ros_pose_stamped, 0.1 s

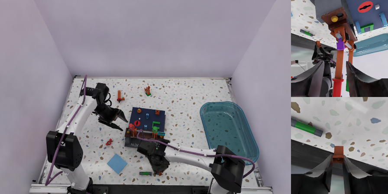R 104 -45 59, 4 4 -100, 46 -89 -2, 18. L 290 139 186, -11 -45 -88, 87 -48 14, 42. Camera -94 14 996, 56 1 -83, 1 -100 -1
right_pose: {position: {x: 0.1042, y: -0.0450, z: 0.0589}, orientation: {x: -0.971, y: -0.238, z: -0.025, w: 0.014}}
right_gripper: {position: 0.0178}
left_pose: {position: {x: 0.2897, y: 0.1391, z: 0.1859}, orientation: {x: 0.844, y: 0.479, z: -0.164, w: 0.176}}
left_gripper: {position: 0.0421}

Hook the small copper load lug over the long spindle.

right_pose: {position: {x: 0.0997, y: -0.0099, z: 0.0930}, orientation: {x: -0.935, y: -0.338, z: -0.099, w: 0.039}}
right_gripper: {position: 0.0000}
left_pose: {position: {x: 0.2791, y: 0.1629, z: 0.1675}, orientation: {x: 0.906, y: 0.365, z: -0.172, w: 0.128}}
left_gripper: {position: 0.0428}
